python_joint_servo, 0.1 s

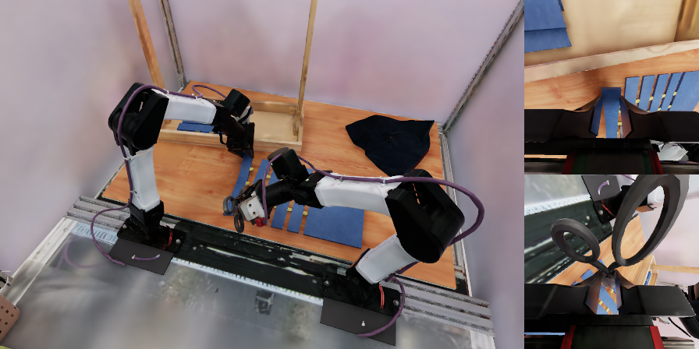R joints 60 79 41 -3 -42 -85, 107 57 120, -30 82 -48, 42 57 71, 26. L joints -23 102 65 -23 5 -28, 362 122 45, 43 -27 -86, 1 -95 30, 36. Camera -325 -133 810, 61 18 -77, 28 -96 0
right.servo_j([1.053, 1.381, 0.717, -0.049, -0.732, -1.476])
right.gripper.move(0.026)
left.servo_j([-0.395, 1.788, 1.143, -0.394, 0.079, -0.483])
left.gripper.move(0.036)

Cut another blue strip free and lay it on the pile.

right.servo_j([1.031, 1.392, 0.746, -0.064, -0.748, -1.498])
right.gripper.move(0.000)
left.gripper.move(0.020)
